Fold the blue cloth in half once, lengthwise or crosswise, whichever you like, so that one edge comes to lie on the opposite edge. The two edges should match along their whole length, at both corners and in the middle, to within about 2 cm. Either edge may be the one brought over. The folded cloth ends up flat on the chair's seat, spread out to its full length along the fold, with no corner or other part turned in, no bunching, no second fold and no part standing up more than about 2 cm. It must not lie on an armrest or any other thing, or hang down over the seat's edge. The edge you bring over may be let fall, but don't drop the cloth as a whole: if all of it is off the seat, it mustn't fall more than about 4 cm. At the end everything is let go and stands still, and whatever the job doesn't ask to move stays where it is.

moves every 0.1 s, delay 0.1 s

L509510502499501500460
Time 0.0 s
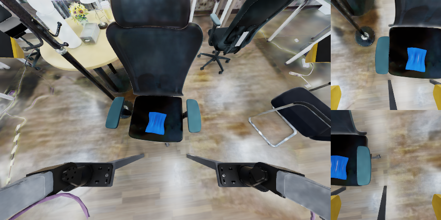C568 R592536293500589546600501498093 L416533295501587550600499499093

L517520503499501500460
L531537506498502500460
L539544507500501500480
L545549511503500500489
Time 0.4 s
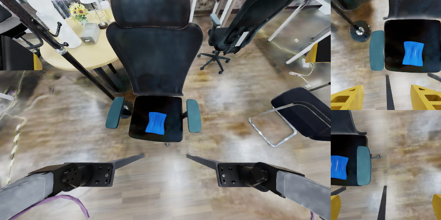C568 R592536293500589546600501498093 L424544295505590543600498494040

L546552515504498500500
L547554519505497500500
L547555522506497500500
L546558524505496499500
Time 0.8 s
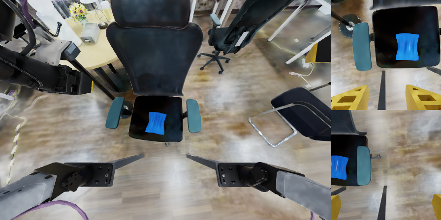C568 R592536293500589546600501498093 L441565295507592538599498488034

L547563525504497499500
L547565525503497498500
L548566524504498498500
L548566524504498498500
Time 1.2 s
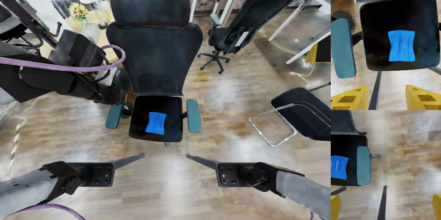C568 R592536293500589546600501498093 L456588298507594534599498485034

L548568522504499497500
L547569522504499497500
L545570520504499497500
L544572519503500497500
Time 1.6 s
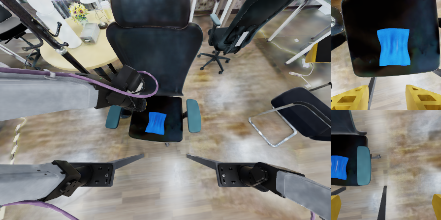C568 R592536293500589546600501498093 L471613301508595530598498483034

L544571520503500497500
L545569524504501496500
L547568525505501495500
L543571522504502495500
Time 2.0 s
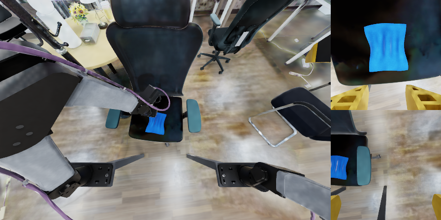C568 R592536293500589546600501498093 L482640303507596526598498480034

L540576517502502495500
L534579513500502496500
L531582510499503496500
L526579506498503496500
